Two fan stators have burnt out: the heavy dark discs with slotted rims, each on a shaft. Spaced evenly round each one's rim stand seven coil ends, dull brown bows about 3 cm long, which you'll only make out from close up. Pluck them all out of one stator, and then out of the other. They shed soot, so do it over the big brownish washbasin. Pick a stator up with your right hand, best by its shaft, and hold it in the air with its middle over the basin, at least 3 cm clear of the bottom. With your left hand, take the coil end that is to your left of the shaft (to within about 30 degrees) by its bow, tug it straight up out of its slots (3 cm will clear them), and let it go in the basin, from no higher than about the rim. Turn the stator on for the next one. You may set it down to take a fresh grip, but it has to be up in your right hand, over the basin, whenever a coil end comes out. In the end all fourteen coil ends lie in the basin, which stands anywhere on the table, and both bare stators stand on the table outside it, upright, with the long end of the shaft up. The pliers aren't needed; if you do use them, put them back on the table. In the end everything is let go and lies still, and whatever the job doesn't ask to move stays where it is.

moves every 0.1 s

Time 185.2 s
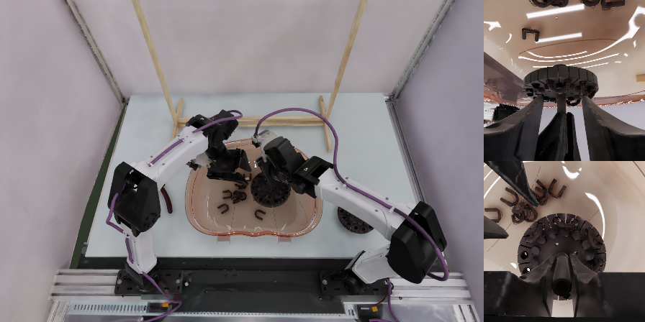C558 R513703363464575555583499556015 L496707365531595493521500598043

R499497503
R499497503
R499497503
R499497503
R499497503
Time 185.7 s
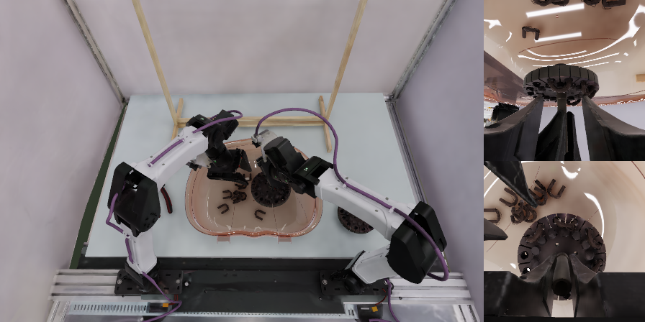C558 R513703363464575555583499556015 L496706364531595493520500598043

R499497502
R499497502 L499502500
R498497502 L499502500
R498497502 L499503500
R498497501 L499502499
L499502499
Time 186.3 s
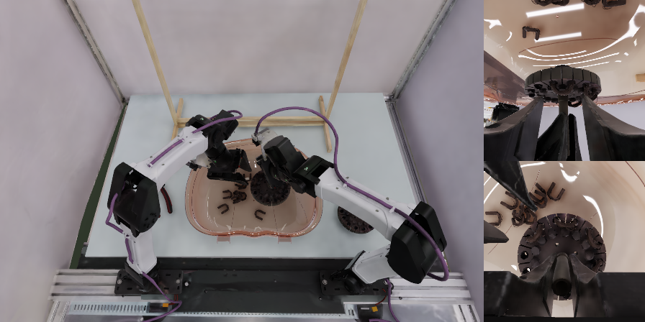C558 R513701364464574556583499555015 L496706364531595493520501598043

hold
R501503500
R501503500
R501503499
R500503499 L506504499
R500503499 L510507498
R501503499 L513509497
R501503500 L514509499
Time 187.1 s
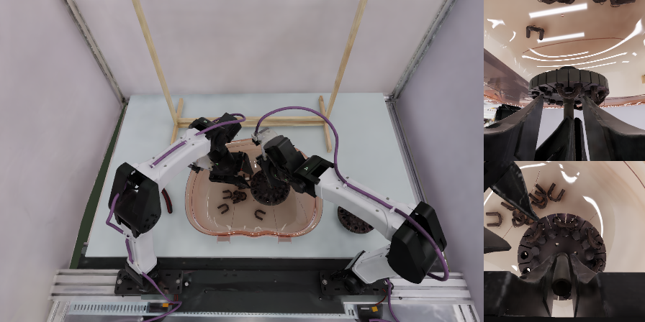C558 R513701364464574556583499555015 L498708362531595492522501598043

R500503499 L512509501
R500502499 L508511503
R500503499 L505515504
R501503500 L503517504
R501502500 L503517504
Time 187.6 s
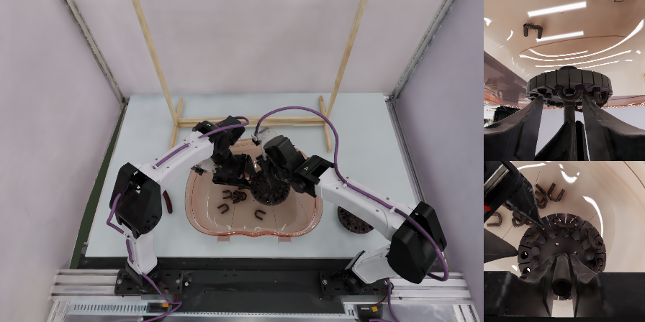C558 R513701364464574556583499555015 L500709361532595493522500598043

R500502499 L503514504
R500502499 L503512504
R500502499 L502510504
R501502500 L501510504
R500502499 L501510503
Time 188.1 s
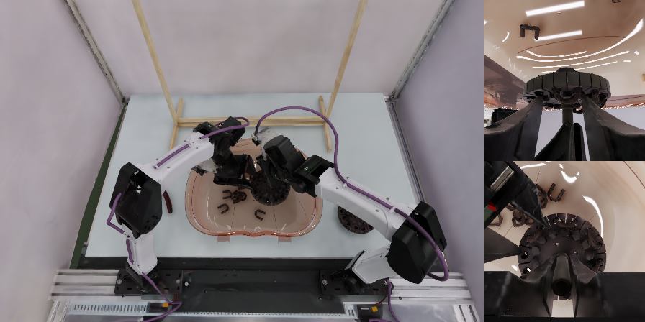C558 R513701364464574556583499555015 L501710362532594494521500598043

R500502499 L500510502
R500502499 L500508501
R501502500 L500504500
R501502500
R500502500
R500502499
R500502499
R501502500
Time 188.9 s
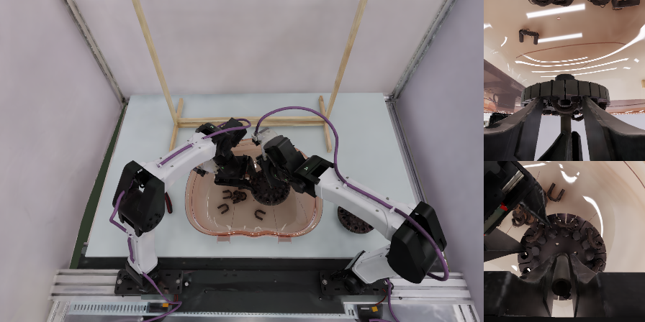C558 R513701364464574556584499555015 L501713363531595493520501598043

L499500500499500500460
R500502499 L499500500499500500460
L500499499499500499470
L499499498499500500470
L499499498499500500470
R499504502 L499490498
R498507505 L499482499
R496510507 L500474499
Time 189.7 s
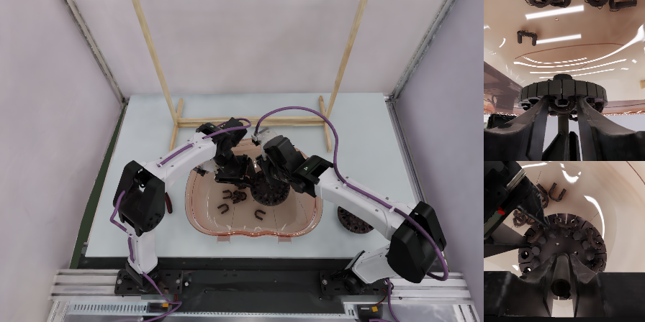C558 R512701364463574556583500555015 L501713363529595494520501598031

R495513510 L501466499
R496513508 L503462498500501497490
R499514505 L506458496499501494490
R502514502498500497490 L511460494499502491490
R505516501498500495490 L514463492499502490490
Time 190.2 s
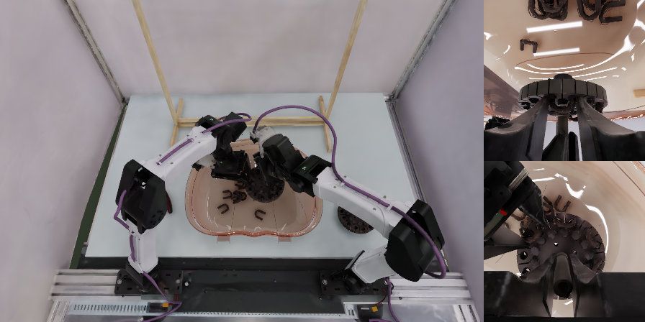C558 R509700366459571558583502556015 L497710365521598495518502598031

R507518500497500494490 L516465491499502488490
R507518499497500494490 L517466491499503488490
R507518499497500494490 L517466491499503488490
R508517499497500494490 L518465491499503487490
R508516499497500494490 L518466490499503487490
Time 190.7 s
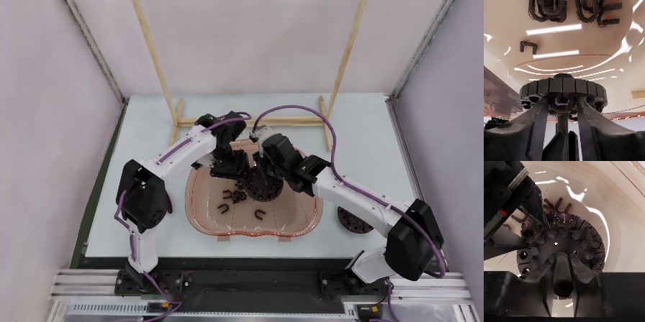C558 R509701367460571558583502556015 L497708366521598495517502598031

R509517498497500493490 L519468489498503487490
R507510497498500496490 L513480490499503490490
R501487496501500503490 L497505497
R492474499504499508490 L495514503
R489471502506499509490 L495515506500499503490
